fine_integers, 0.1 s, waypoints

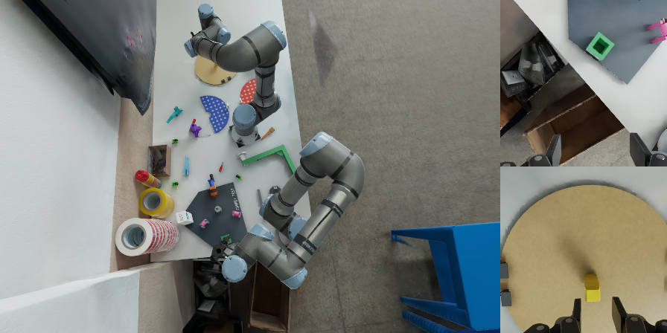R -23 -786 102, 0 0 -100, 9 -100 0, 32. L 297 299 272, 0 -1 -100, -87 -50 1, 66. Camera 219 244 1429, -11 -24 -96, -91 42 0
-2349,-78641,10237,31368,1423,40,3230,29676,29914,27176,27154,-15661,-10,6627

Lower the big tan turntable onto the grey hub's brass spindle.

-2399,-78428,7885,31403,1357,-2,3245,29661,29886,27159,27076,-15801,114,6634
